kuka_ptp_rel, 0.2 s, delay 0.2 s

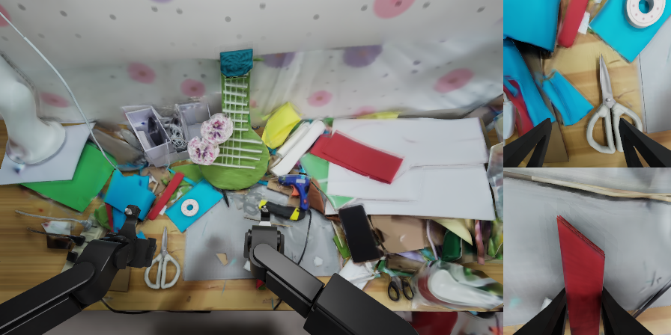R joints -61 18 85 -68 -81 -54 70, 507 -130 25, -3 -5 -100, -7 -100 5, 32. L joints 68 -37 -92 89 88 44 -52, 512 198 86, 27 -5 -96, -15 -99 1, 69. Camera 384 -88 836, 43 -1 -90, 0 -100 1

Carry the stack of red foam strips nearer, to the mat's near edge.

R: PTP_REL {A1 0.04, A2 0.11, A3 0.01, A4 -0.02, A5 -0.06, A6 0.13, A7 -0.11}
R: GRIP(26.1)
L: PTP_REL {A1 -1.12, A2 -1.95, A3 1.06, A4 2.04, A5 -2.34, A6 -1.31, A7 1.24}
L: GRIP(69.9)
